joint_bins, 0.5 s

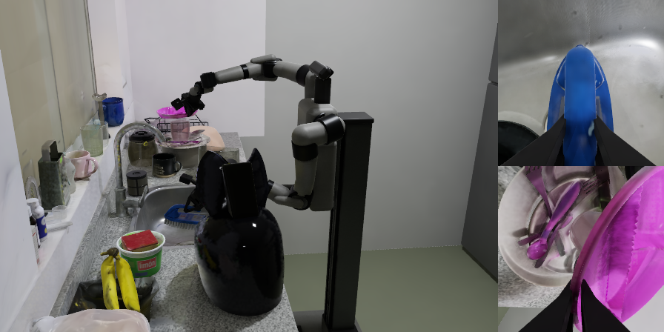R joints -87 58 -75 -84 17 69 -44, 534 -453 271, 27 -46 -85, 54 -66 52, 5. L joints 14 -9 -26 -121 -19 71 -1, 545 1 7, 67 -17 -72, -25 -97 -1, 19. Torso joints 652. Base. Camera 483 1761 821, -10 -93 -34, -99 10 0

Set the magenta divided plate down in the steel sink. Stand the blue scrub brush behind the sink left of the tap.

125 128 127 120 128 128 129 0 128 128 129 125 129 130 128 0 128 128 128 128
